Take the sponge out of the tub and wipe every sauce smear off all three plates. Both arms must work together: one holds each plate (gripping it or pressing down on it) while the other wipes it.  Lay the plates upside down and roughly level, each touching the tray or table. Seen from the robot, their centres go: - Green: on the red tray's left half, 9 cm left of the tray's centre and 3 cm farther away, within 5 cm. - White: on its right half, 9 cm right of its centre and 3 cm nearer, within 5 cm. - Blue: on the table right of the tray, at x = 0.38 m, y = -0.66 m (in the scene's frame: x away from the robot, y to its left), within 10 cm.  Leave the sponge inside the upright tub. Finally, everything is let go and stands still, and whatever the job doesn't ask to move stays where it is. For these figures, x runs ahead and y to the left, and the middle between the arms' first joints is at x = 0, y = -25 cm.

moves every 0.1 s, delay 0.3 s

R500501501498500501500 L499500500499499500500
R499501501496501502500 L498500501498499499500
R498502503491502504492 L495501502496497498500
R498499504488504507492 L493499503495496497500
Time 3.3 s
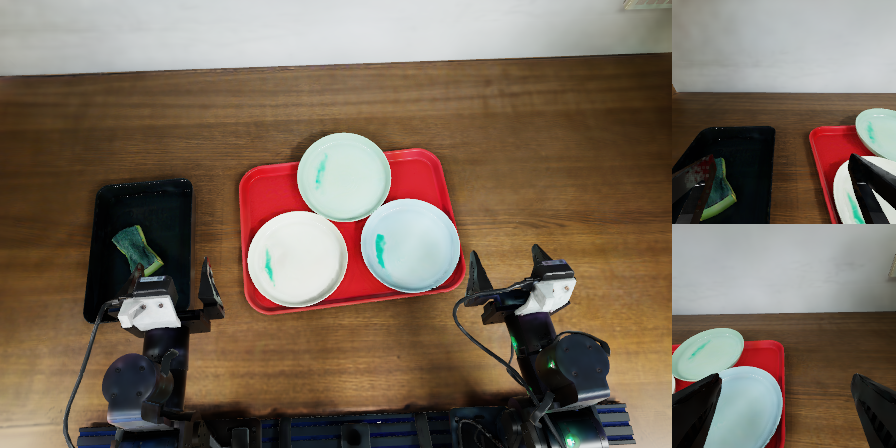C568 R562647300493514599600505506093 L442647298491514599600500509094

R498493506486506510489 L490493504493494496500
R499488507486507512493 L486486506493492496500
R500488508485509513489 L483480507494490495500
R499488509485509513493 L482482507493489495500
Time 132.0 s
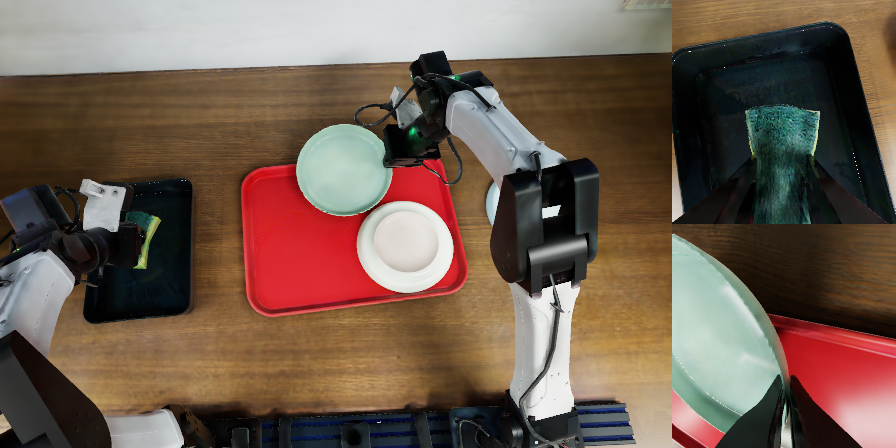C568 R523681356466594506592532523005 L413677317507586550600497491033

R488455504520491485495 L504534494497500498490
R486455502522489483495 L504527494498500498490
R489464498521489481495 L503520495
R492474494518490479495 L503513496
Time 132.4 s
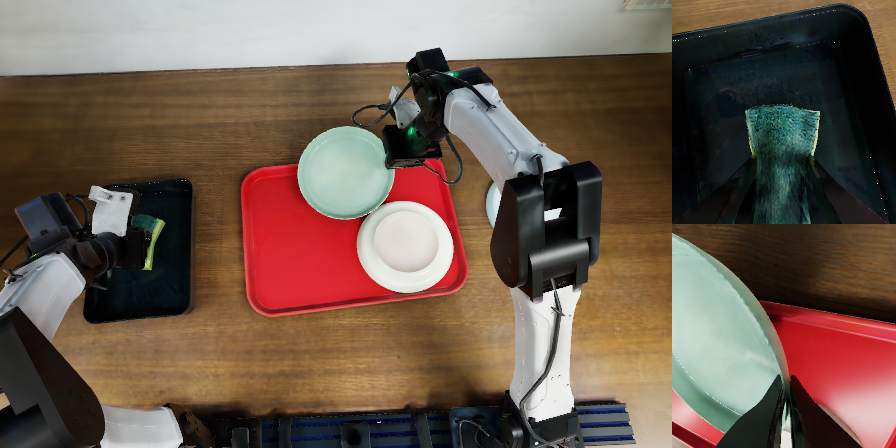C568 R521674354473596511593523529005 L413686318507586551600497491033

R494479493517491477495 L502510496
R493479494518492477495 L503508495
R492475494519492477495 L503508494
R492473494520492477495 L503507494497500499535
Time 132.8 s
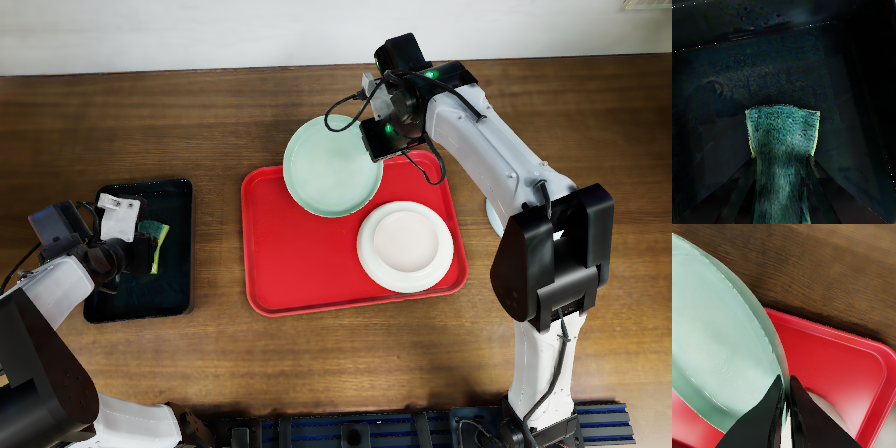C568 R514663353486595528590501543005 L413690318507585551600497491033

R491473495520492477495 L503507494497500499535
R491474494520493477495 L502507494497500499520
R491475494520493477495 L502505495
R491476494521493476495 L502504495
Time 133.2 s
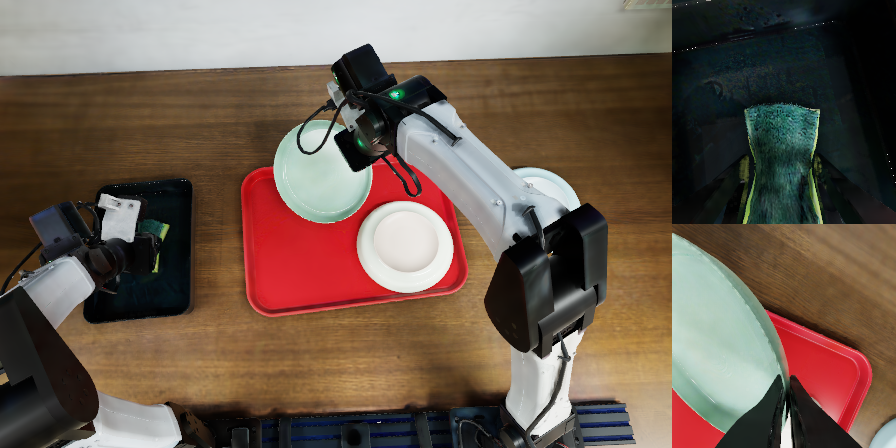C568 R507655349498590545583477551005 L413690318507586551600497491065

R492476494521493476495 L501503496
R492476493521494476495 L501499496
R492476493521494476495 L499494495
R492478494521494476495 L498482492
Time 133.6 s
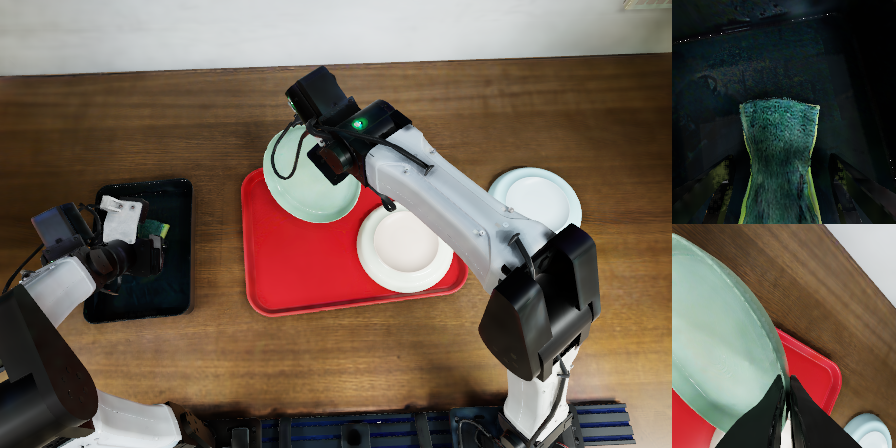C568 R500649346507579561571453552005 L414691317508586550600496491066

R493479493521494476495 L496470490
R495481493521495476495 L493455490505501504500
R496483492520495476495 L491448491507501504500
R502485494516498480495 L491457497507502504500
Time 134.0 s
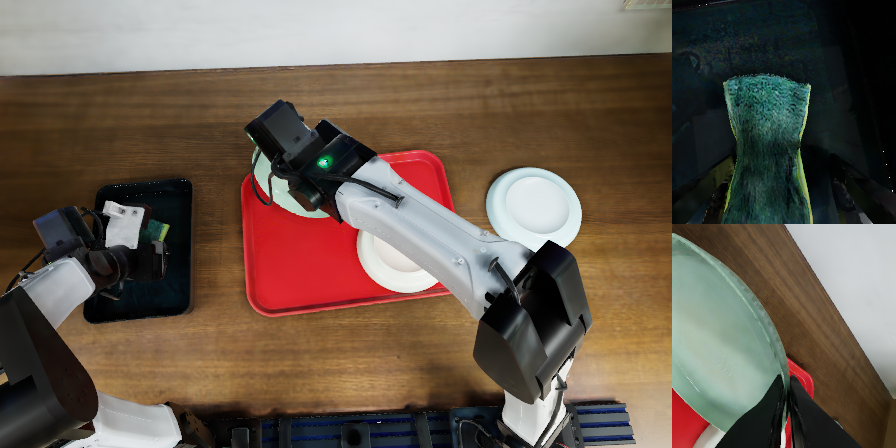C568 R492645343512563577555431548005 L416691312511589545599492493066

R503487494514498480495 L490455498507502505506
R502488494515498481495 L490451496507502505506
R501488493514498482495 L489449498508502506500
R500492491515498479495 L487445499510503506507
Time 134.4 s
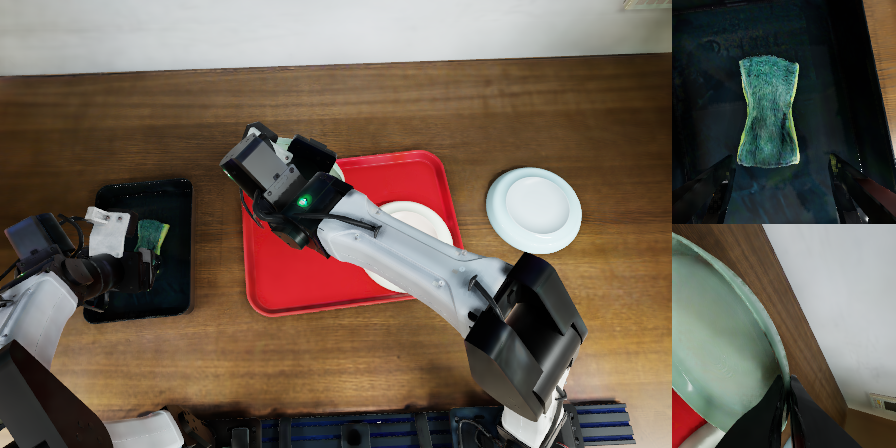C568 R487644342513547587540417539005 L416682305511589543599490493069

R500493491515497479495 L489449496508503505507
R503495491512499480495 L490456498508503506500
R504498491512499477495 L491461502508503507500
R501498492515498477495 L492466502507503506500
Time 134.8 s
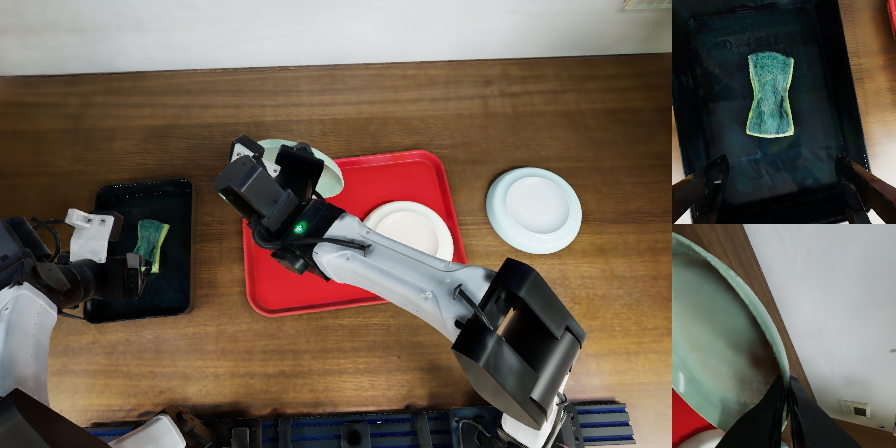C568 R483643341510530595530408526005 L415671299512589544599490494078

R502508491513498475495 L492472504507502505500
R503521490508499472495 L492476507507502505500
R503530493505500473495 L494479508507502505500
R503532495501501477495 L494479508506501505500
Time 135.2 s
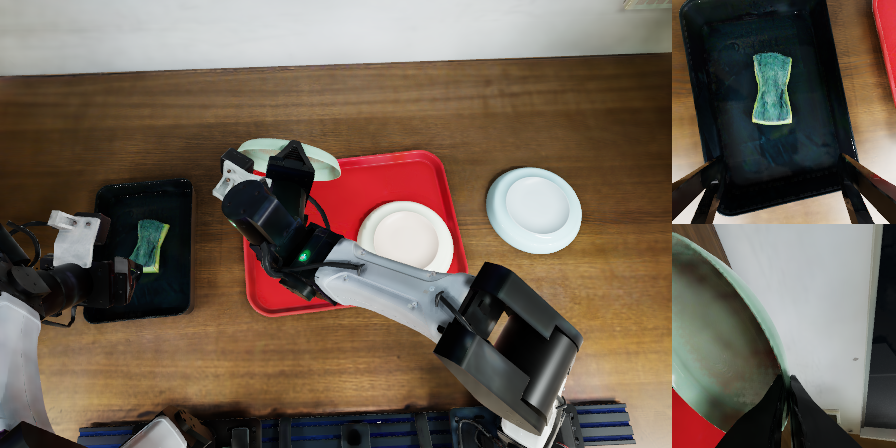C568 R481638339507510599521403508005 L414665298511589545599491493078

R503532496497502481495 L494480508506501505500
R502526496497503488495 L494480508506501505500
R502524496498503493495 L495483506505501504500
R502526496498503494495 L497490504503501502500
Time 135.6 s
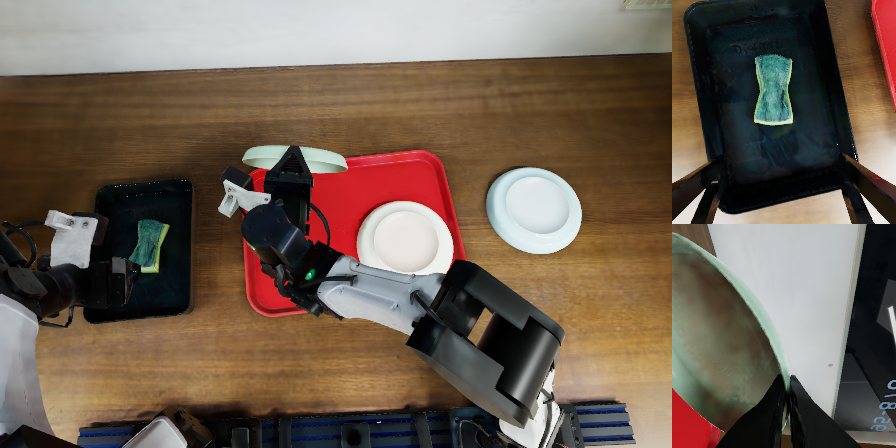C568 R481643338505503600504400502005 L414664298510588546599492492078

R502525496498503494495 L498496502
R502523496498503494495
R502522496498503495495
R503521496498503495495
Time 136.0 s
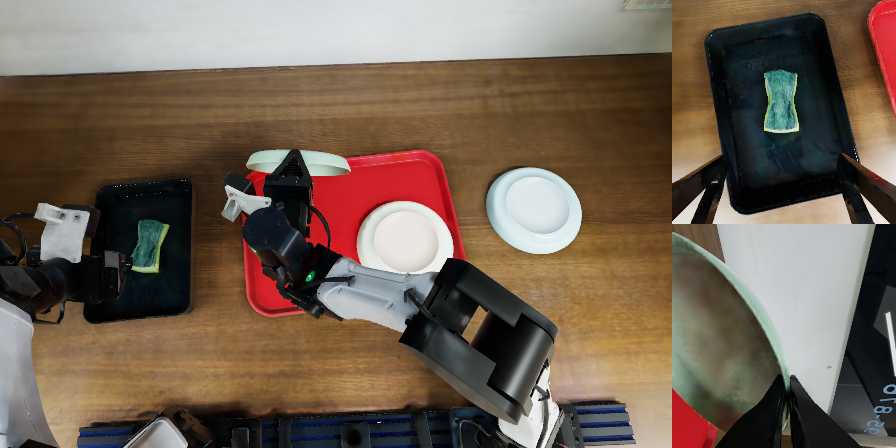C568 R481645338505503600502400502005 L412660300508586550600496491078

R503520496498503495495
R502519496498503495495
R502518497498503496495
R502518497498503496495
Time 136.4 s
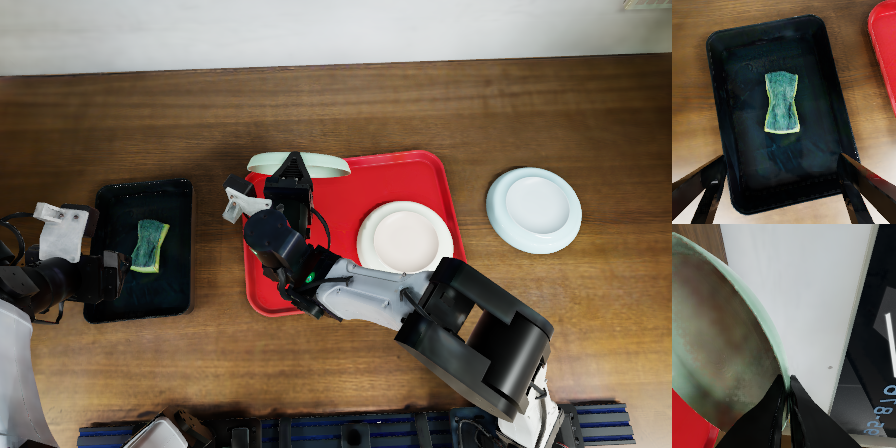C568 R481646338505503600501400503005 L412660300508586550600496491078

R502518497498503496495
R502515497499503496495
R502508498500502498495
R502503499
R502503500
